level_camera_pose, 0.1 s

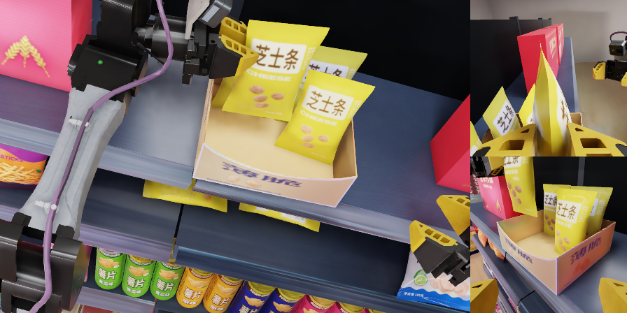R 423 558 403, -67 0 74, 74 2 67, 69. L 132 459 565, 100 -4 1, 1 8 -100, 16. Camera 984, 18 76 62, 97 -24 0
R606639351433500574574502567069 L533615391600496501501508400016

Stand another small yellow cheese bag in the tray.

R606640351433500574574502567069 L533624400600499496496498400014
